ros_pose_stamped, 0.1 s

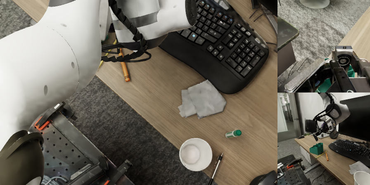R 540 244 193, -45 67 -59, 76 63 14, 28. Camera 408 -121 1052, 13 13 -98, 71 -70 0
pose: {position: {x: 0.5395, y: 0.2439, z: 0.1930}, orientation: {x: -0.350, y: -0.821, z: -0.247, w: 0.378}}
gripper: {position: 0.0277}

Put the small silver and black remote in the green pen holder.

pose: {position: {x: 0.5407, y: 0.2668, z: 0.1785}, orientation: {x: -0.397, y: -0.771, z: -0.245, w: 0.433}}
gripper: {position: 0.0000}
